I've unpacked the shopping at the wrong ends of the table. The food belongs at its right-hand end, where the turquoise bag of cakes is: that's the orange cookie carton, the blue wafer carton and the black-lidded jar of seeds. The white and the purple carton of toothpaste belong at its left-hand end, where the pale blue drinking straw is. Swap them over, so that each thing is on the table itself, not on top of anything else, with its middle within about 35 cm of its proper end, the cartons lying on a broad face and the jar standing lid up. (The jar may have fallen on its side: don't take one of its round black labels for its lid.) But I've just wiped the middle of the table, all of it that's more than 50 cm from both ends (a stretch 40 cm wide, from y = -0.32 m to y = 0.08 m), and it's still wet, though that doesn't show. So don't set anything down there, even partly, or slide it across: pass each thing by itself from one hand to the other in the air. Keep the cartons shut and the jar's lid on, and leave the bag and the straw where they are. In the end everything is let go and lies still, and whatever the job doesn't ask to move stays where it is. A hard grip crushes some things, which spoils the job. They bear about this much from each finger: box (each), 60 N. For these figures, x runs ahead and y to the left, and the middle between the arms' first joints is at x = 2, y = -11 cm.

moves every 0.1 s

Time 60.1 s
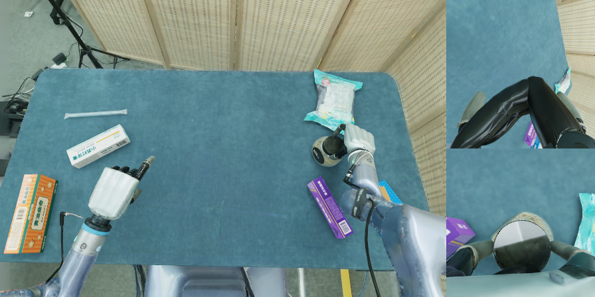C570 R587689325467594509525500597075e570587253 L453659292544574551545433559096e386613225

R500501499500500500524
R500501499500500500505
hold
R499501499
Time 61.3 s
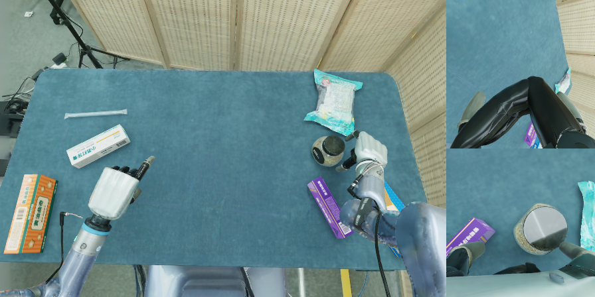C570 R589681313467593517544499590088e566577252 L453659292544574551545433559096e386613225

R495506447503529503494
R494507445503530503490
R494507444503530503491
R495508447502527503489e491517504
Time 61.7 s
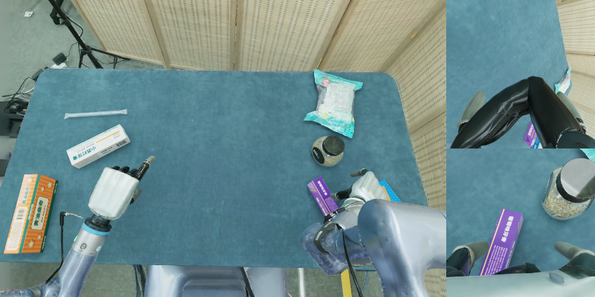C570 R587683293472590533575499566079e559580255 L453659292544574551545433559096e386613225

R495507451502525502493e496518503
R498512463502519501500
R498519472500513501500
R499521486500507501500
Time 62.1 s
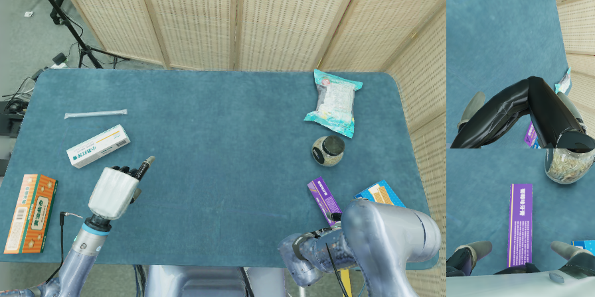C570 R585689277480588543591500542070e557589256 L453659292544574551545433559096e386613225

R500520495
R500512499
R500505499
hold
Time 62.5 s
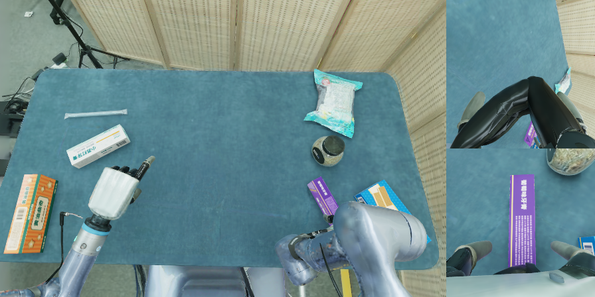C570 R585693276480588543591500541070e556594256 L453659292544574551545433559096e386613225

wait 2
R499510501
R499521503
R498523501
R499520499
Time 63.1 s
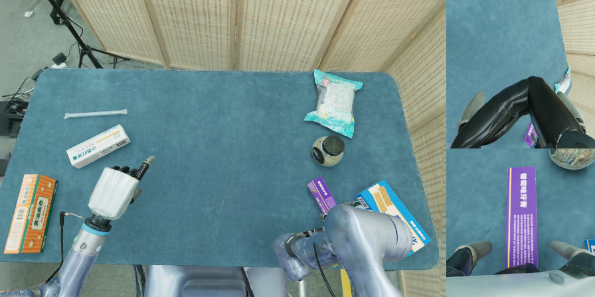C570 R585700277481588543591500541070e555599256 L453659292544574551545433559096e386613225

R500511498499500500460
R500504498499500500460
R501500500500500500462
R501500501500500500470
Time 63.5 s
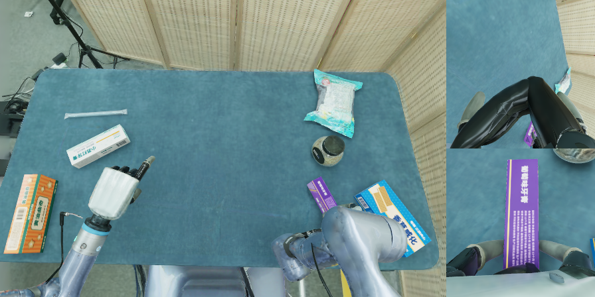C570 R585702277480588542591501541035e555601255 L453659292544574551545433559096e386614225

R501499500500500500470
R500499500500500500470
R500489500 L514500497
R500479501 L528501495
R495468504501499500490 L547501491
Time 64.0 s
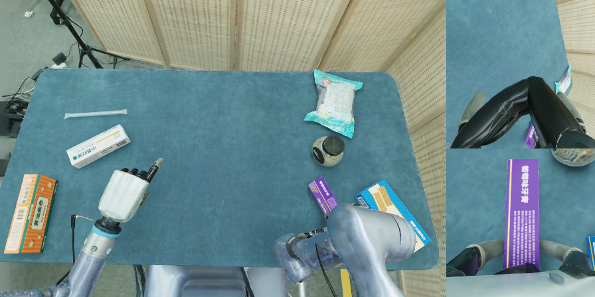C570 R585697276480589541591501541035e556596256 L460659290542574552546433558096e390618226

R490463506500497502490 L555502490
R471471510497493507490e507463499 L551507496
R455481514495490510490e506466497 L539513504
R441486516494488514490 L522516510500500500485
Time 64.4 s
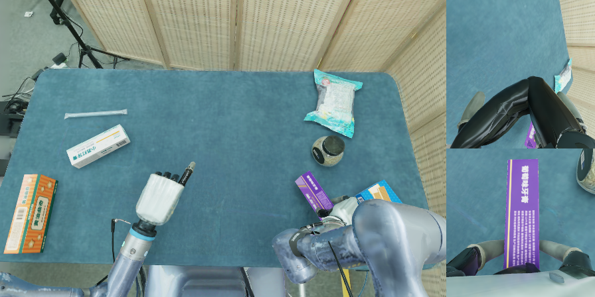C570 R571688279466589532585514551035e558582255 L478663290544574551545433558095e400629229

R438486517494487515490 L513515511500500500485
R436485517494486515490 L504509508500499500494
R436485517493486515490 L503503502
R436486517493487516490
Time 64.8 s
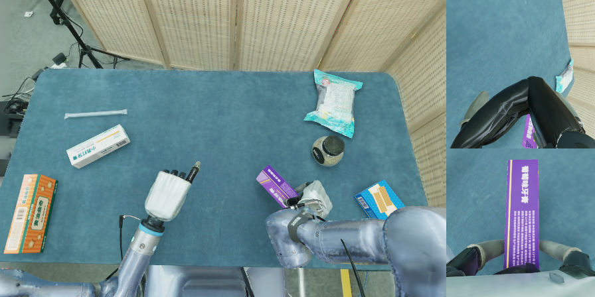C570 R549684284447583514570534563035e558572253 L480666292543574552545433559086e403631229

R436486517493488516490e508490495
R435486516493487516490e506497498
R436486516493488516490
R437486515492488515490
